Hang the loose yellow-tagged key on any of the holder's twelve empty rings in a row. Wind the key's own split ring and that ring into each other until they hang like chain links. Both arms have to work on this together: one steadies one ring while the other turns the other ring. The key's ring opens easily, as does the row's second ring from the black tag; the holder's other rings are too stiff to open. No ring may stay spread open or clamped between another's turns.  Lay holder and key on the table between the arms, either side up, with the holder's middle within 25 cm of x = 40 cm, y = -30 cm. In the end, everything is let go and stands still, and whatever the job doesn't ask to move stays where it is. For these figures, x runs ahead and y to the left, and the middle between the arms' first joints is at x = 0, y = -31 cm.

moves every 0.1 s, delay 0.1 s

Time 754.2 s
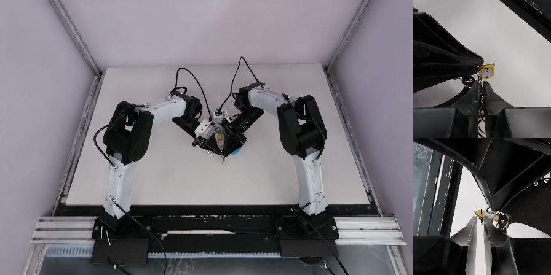C560 R510689342426539445479564574003 L507691344578531445441505420002

R499498503
R499497503
R499497503
R499498503
R499498503
R499498502
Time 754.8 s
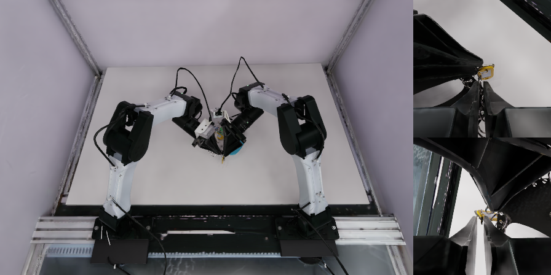C560 R510689342426539445478563574003 L507691344578531445441505420002

hold
hold
hold
hold
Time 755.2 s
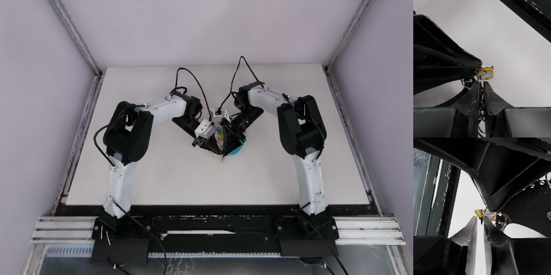C560 R510689342426540445478563575003 L507691344578531445441505420002

hold
hold
R500501500
hold
hold
hold
hold
hold
R500500501
R499501502
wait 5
R499501502
R500501502
R500501502
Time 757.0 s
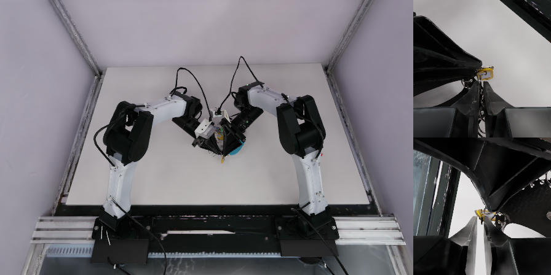C560 R510689342426539445478563574003 L507691344578531445441505420002

R500501502
hold
hold
hold
hold
hold
R499501501
R498501500
R498501500
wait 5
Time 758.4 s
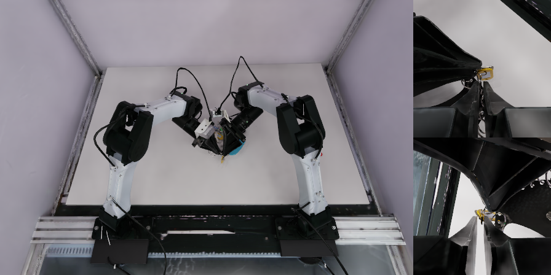C560 R510689343426539445478564574003 L507691344578531445441505420002

hold
hold
hold
hold
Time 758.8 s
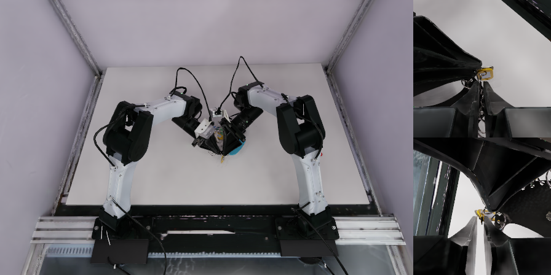C560 R509689343426539445478563574003 L507691344578531445441506420002

hold
hold
R499500498
hold
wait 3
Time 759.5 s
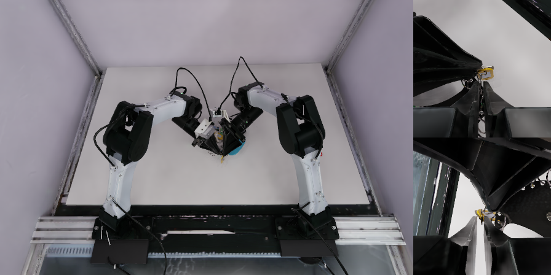C560 R509690343426539445479564574003 L507691344577531445441505420002

hold
hold
R502498500
R503498500
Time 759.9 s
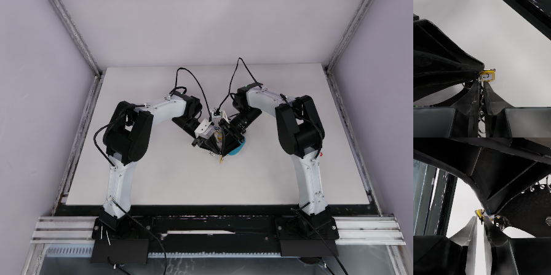C560 R508690343426539445478563575003 L507691344577531445441506420002

R503498500
R503498500
R502498500
R502498499
R501498499
R501498499
R501498499
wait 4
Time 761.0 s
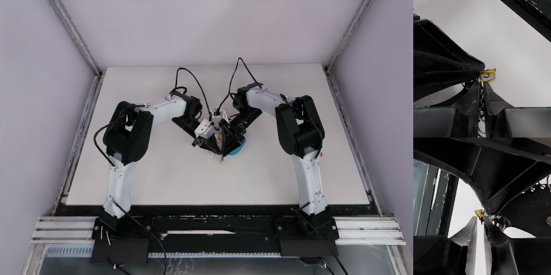C560 R509690342426539445478563574003 L507691344578531445441505420002

hold
hold
R500500501
R500501502
R500501502
R500500502
R500500502
R500500502
R500500502
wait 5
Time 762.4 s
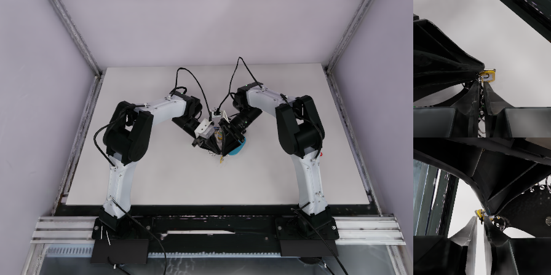C560 R509690342426539445478563574003 L507691344578530445441505420002

R500502500
R500502500
R500502500
R500502500
R500502500
R500502500
R500502500
R500502500
R500502500
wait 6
R500502501
R500503501
R500502501
R500502501
R500502501
R500502501
R500502501
R500502501
R500502501
R500502501
hold
hold
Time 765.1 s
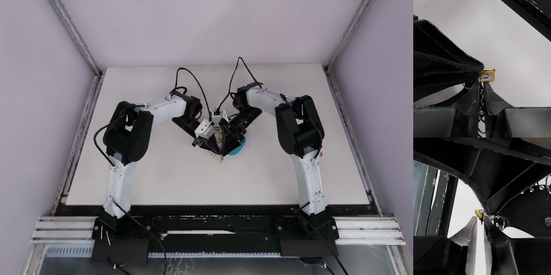C560 R509690343426539445478563574003 L507691344577531445441506420002

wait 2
R500501502
R500501502
R500501502
R500501502
R500501502
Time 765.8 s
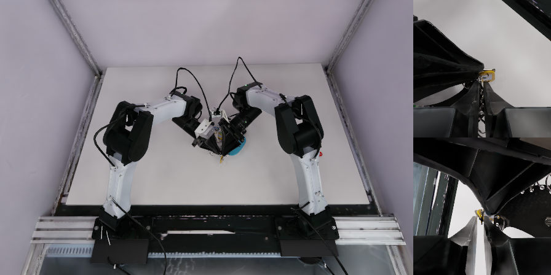C560 R509690343427539444478564574003 L507691344577531445441506420002

R500501502
hold
R501500502
R502500502
R502500501
R502500501
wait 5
R502499501
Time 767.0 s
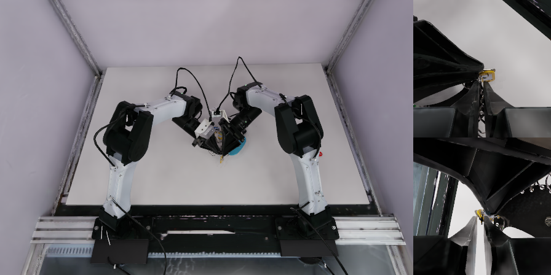C560 R509690343427539444478564574003 L507691344577531445441506420002

R502499502
R502499501
hold
hold
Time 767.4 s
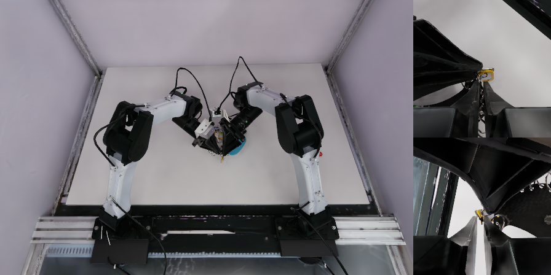C560 R509690343426539444478564574003 L507691344578531445441506420002

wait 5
R500500502
R501499502
R501499502
hold
L499501498
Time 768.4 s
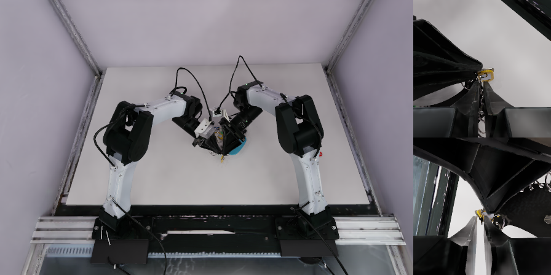C560 R509689343427539444478564574003 L508691344578530445441506420002

L499501499
L499501499
L499501499
L499501499
L499501499
L499501499
R501500502
R501500502 L499501499
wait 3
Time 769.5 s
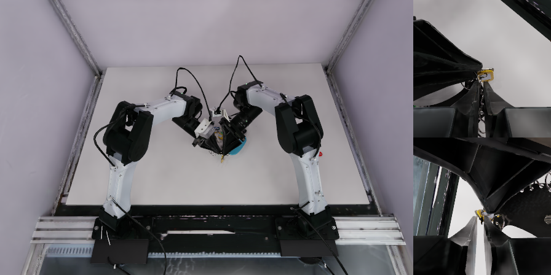C560 R509689343427539444478564574003 L508691344578530445441506420002

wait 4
R502500502
R502499502
R502499502
R502499502
R502500502
R502500503
R502500503
R502499502
R502499502
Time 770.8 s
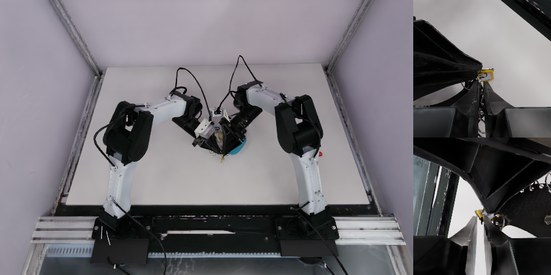C560 R509689343427539444477564574003 L508691345578530445441506420002

R502499502 L499501499
R503500502 L499501499
R504501502
R504501502
R503501502
R503501502 L499501499
R503501502 L499501498
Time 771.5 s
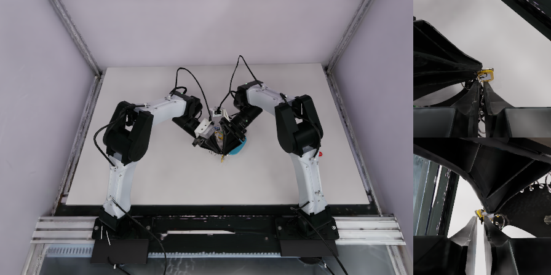C560 R509689343427539444477563574003 L508691345578530445441507420002

R503501502 L499501498
R503501502 L499501499
R503501502 L499501499
R503501502 L499501498
R504502502 L499501499
R505503502 L499501498
R505502502 L499501498
R505502502 L499501498
R504502501 L498501498
R504502501 L498501498
R504502501 L498501498
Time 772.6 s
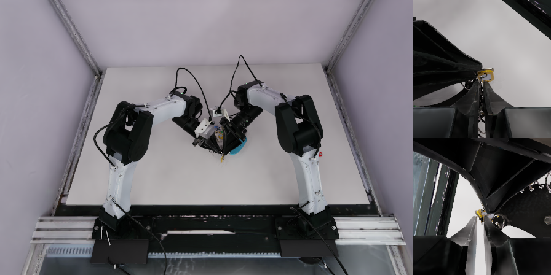C560 R510689344427539444477563574003 L508691345578530445441508420002

R504502501 L498501498
R504502501 L498501498
R504502501 L498501498
R505503501 L498501498
R505504500 L498501498
R505504500 L498501497
R505504500 L498501498
R505504500 L498501498
R505504500 L498501497
R505504500 L498501498
R505504500 L498501498
R505504500 L498501497
R505504500 L498501497
R506504500 L498501497
R506505500 L498501497
R506505500 L498501497
R506505499 L498501497
R506505499 L498501497
R506505499 L498501497
R506505499 L498501497
R506505499 L498501497
R506505499 L498501497
R506505499 L498501497
R507505499499501498498 L498501497
R507506499 L498501497
R507506499 L498501497
R507506499 L498501497
R507506499 L498501497
R507506499 L498501497
R507506499 L498501497
R507506499 L498501497
R507506499 L498501497
R507506499 L498501497
R508506499500500497498 L498501497
R508507499500500497498 L498501497
R508507499500500497498 L498501497
R508507499500500497498 L498501497
R508507499500500497498 L498501497
R508507499500500497498 L498501497
R508507499500500497498 L498501497
R508507499500500497498 L498501497
R508507499500500497498 L498501497
R508507499500500497498 L498501497
R509507498500499496498 L498501497
R509508498500499496498 L498501497
R509508498500499496498 L498501497
R509507499500500496498 L498501497
R509507499500500496498 L498501497
R509507499500499496498 L498501497
R509507498500499496498 L498501497
R509507499500500496498 L498501497
R509507498500499496498 L498501497
R509507498500499496498 L498501497
R509508498500499496498 L498501497
R510509498500499496498 L498501497
R510509498500499496498 L498501497
R510509498500499496498 L498501497
R510509498500499495498 L498501497
R510508498500499495498 L498501497
R510508498500499496498 L498501497
R510508498500499496498 L498501497
R510509498500499495498 L498501497
R510509498500499495498 L498501497
R511509498500499495498 L498501497
R511510498501499495498 L498501497
R511510498501499495498 L498501497
R511510498501499495498 L498501497
R511510498501499495498 L498501497
R511510498501499495498 L498501497
R511510498501499495498 L498501497
R511510498501499495498 L498501497
R511510498501499495498 L498501497
R511510498501499495498 L498501497
R509508498500499496498 L498501497
R508506499500500497498 L498501497
R506505499499501498498 L498501497
R505504499 L498501497
R505504499 L498501497
R506504499 L498501497
R506505499 L498501497
R506505499 L498501497
R506505499 L498501497
R506505499 L498501497
R506505499 L498501497
R506505499 L498501497
R505503499 L498501497
R504503500 L498501497
R503502501 L498501497
R502501501 L498501497498500502499
R502501501 L498501497
R502501501 L498501497
R502501501 L498501497
R502501501 L498501497
R502501501 L498501497
R502501501 L498501497
R502501501 L498501497
R502501501 L498501497
R503501502499501499498 L498501497
R504501503 L498501497
R504501503 L498501497
R504501503 L498501497
R504501503 L498501497
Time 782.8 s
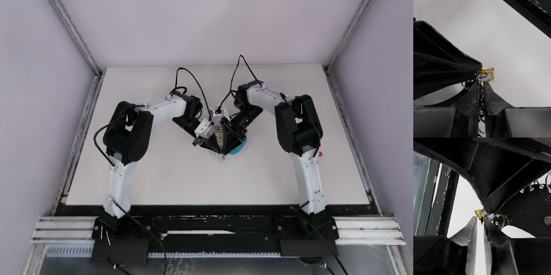C560 R510690344427538444477564574003 L508691345578530445441508420002

R504501503 L498501497
R504501503 L498501497
R504501503 L498501497
R504501503 L498501497
R504501503 L498501497
R505501504500502499498 L498501497
R506501505 L498501497
R505501505 L498501497
R505501504 L498501497498500502499
R505501504 L497501497498500502499
R505501504 L497501496498500502499
R505501504 L497501496498500502499
R505501504 L497501496498500502499
R505501504 L497502496498500502499
R505501504 L497501496498500502499
R506501505 L497501496497500502499
R507501505501503499498 L497501496497500502499
R507501505 L497502496497500503499
R506502505 L497502496497500503499
R506502505 L497502496497500503499
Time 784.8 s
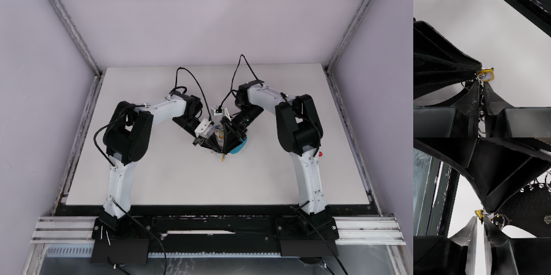C560 R510689344426538444478564573003 L508690345578530446441509420002

R505502504 L497502495497500503499
R504502503 L497502495497500503499
R504502503 L497502495497500503499
R504502503 L497502495497500503499
R504502503 L497502495497500503499
R503501502500502499498 L497501495497499503499
R503500502499504500498 L497501495496499503499
R503500502498505500498 L497500496496498503499
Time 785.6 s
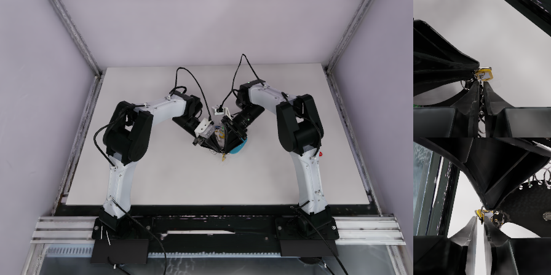C560 R511689345426538445478564573003 L508690346579530446441509420002

R503499502496506501498 L497500496496498503499
R503498501496507502498 L497499495496498503499
R503497501495507502498 L496498495496498502499
R502496500495507502498 L496498495496497502499
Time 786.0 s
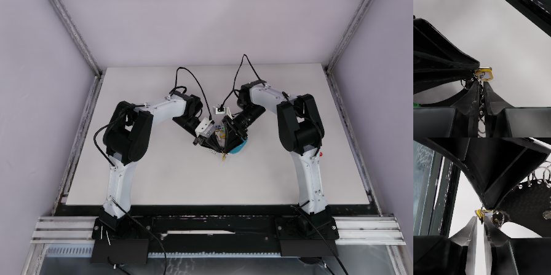C560 R511689345424536446480566572003 L508691346579530446442508419002

R502495500495507502498 L496497495496497502499
R501494499495507502498 L495496495496497502499
R500493500495508503498 L495495496497497503499
R500492500495508503498 L495494496497497503499
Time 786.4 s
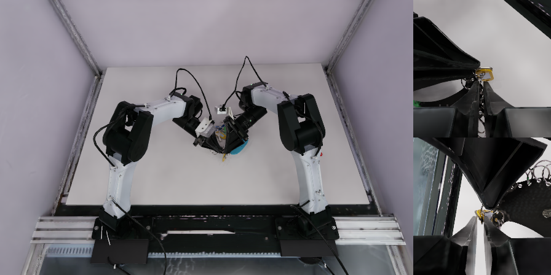C560 R511690345422533448482569570003 L509691346580529447443506418002

R500490500495507504498 L495493496498497502499
R500489500496507504498 L495492497498497502499
R500488500496507504498 L495491497498497502499
R500488500495508504498 L496491497498497502499
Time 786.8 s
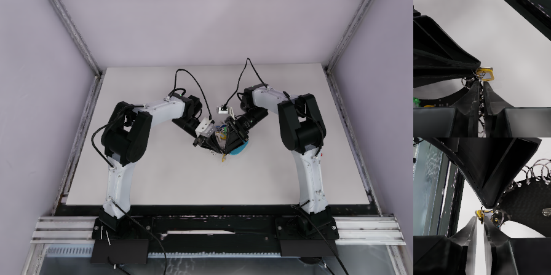C560 R511690345418529450484572567003 L508691345580529448444504417002

R500488500495507504498 L496491497498497501499
R500487499496507504498 L496491498498497501499
R500487499496507504498 L496490498498497501499
R500487499496507504498 L496490498498497500499
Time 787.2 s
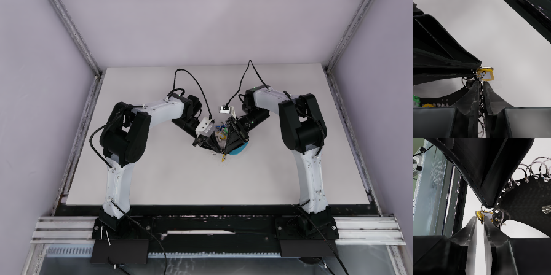C560 R511690345416526452486575565003 L508691345581529449446503416002

R500486499496507504498 L496490498498497500499
R499485499496507504498 L496489499498496500499
R500484499495507504498 L497489499498496500499
R500484499495507504498 L497488499498496499499
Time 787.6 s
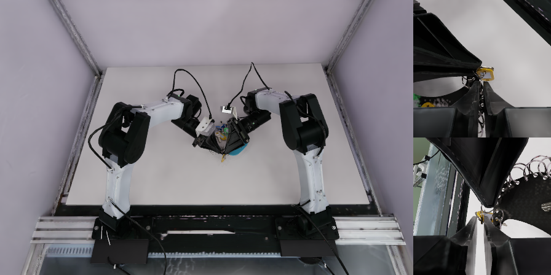C560 R511689344414522455487577562003 L508691345581529449447502415002

R500484499495507504498 L497488500498497499499
R500484499496506504498 L497489500499497499499
R500485499498505503498 L498489500
R500485499498504503498 L497490500
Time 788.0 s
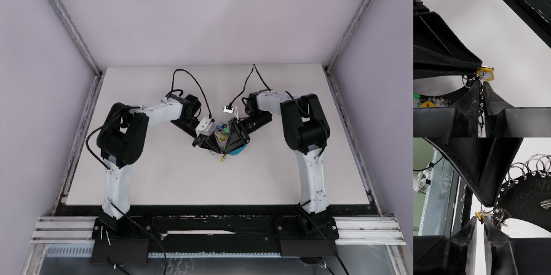C560 R511689344412520457488579560003 L508690345582529450448500414002

R500485499499503503498 L498490499
R500485499499503503498 L498490499
R500486498499503503498 L498490499
R500486499499503503498 L498490499
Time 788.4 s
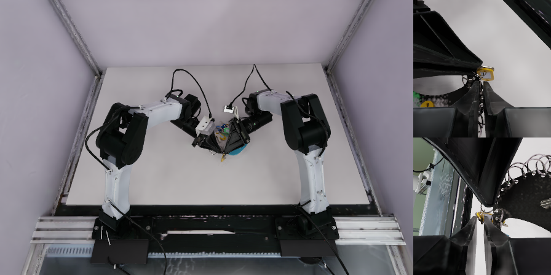C560 R511689345412519457489579560003 L508690345582529451449500414002

R500486499499503503498 L498490499
R500485499498503503498 L497490499500498498499
R500484499497503502498 L497489499500497498499
R500483499497503502498 L497489500499496498499
R500482500497504502498 L497488500499496498499
R500482501496504502498 L498488500499495498499
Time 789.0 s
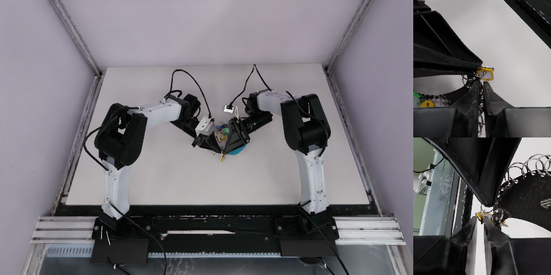C560 R511689345411519458489579560003 L507690345583529452450500413002

R500482501496504502498 L498488500499495497499
R500482501496504502498 L498488501499495497499
R500481501496504502498 L498488501498496497499
R500481502496504502498 L498488501498496497499
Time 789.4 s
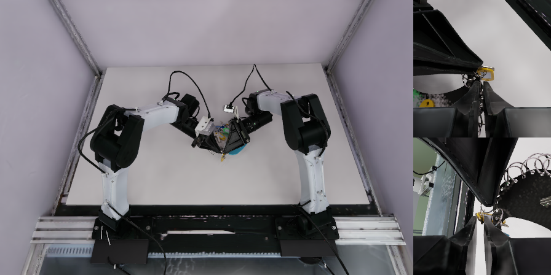C560 R511688345411518458489581558003 L507689345584529454452500412002

R500481502495504502498 L498488501499496497499
R500480502495503502498 L498487501499495496499
R500480503495504502498 L498487502499495496499
R500481503495504502498 L498488502499496496499
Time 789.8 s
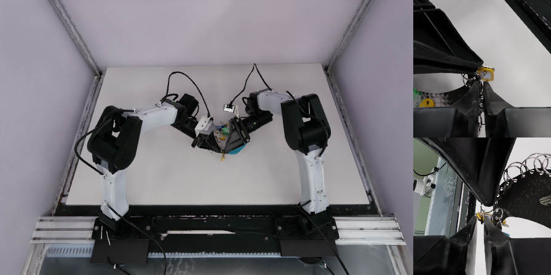C560 R511687345411518458490581557003 L507688345586527456455499411002

R500483502494504501498 L498490501498496497499
R500483502494504501498 L498490501499496497499
R499482502493504501498 L497490501499496497499
R499482502493504501498 L497490501499496497499
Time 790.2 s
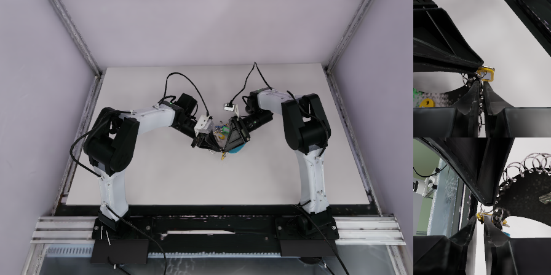C560 R511686345411518458490582556003 L507687346587526459458498409002

R499482503493504501498 L497490501499496496499
R499483502492504501498 L498490501499497496499
R499483502492504501498 L498490501499497496499
R499483502491505501498 L498491501498497496499
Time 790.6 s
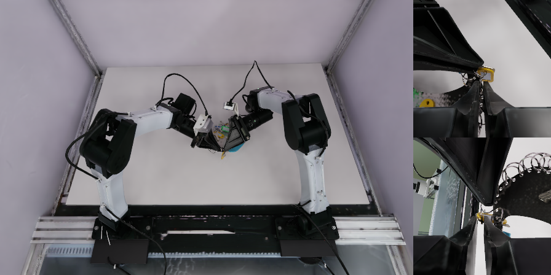C560 R511685346411518458491583555003 L507686346589525461460497408002

R499484502491505501498 L498492500499497496499
R499484502490505501498 L498492500499497496499
R499484502491505502498 L497491501499497496499
R499484502492505502498 L497491501500497496499
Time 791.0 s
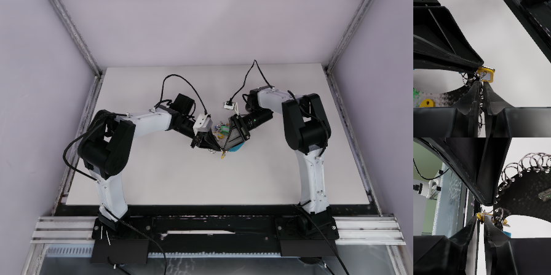C560 R511684346411518458492584554003 L507686346590523462462496408002

R499485502492504502498 L498492501500498497499
R499485502492504502498 L498492501501499497499
R499485502492504502498 L498493501501499497499
R499486501493504503498 L498493501501499497499
